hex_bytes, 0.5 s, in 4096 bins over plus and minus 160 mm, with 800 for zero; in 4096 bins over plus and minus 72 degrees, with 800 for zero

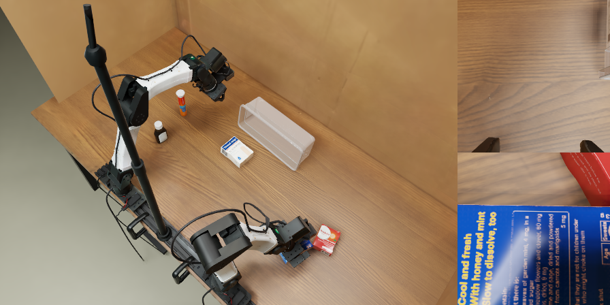R 219 1280 434, 41 88 26, 53 0 -85, 97. L -44 1132 975, 29 91 28, 70 0 -71, 39. Camera 1302, 0 85 53, 100 0 0

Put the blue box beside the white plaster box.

7F47F88008057FA7FE25B80080080080080080095D
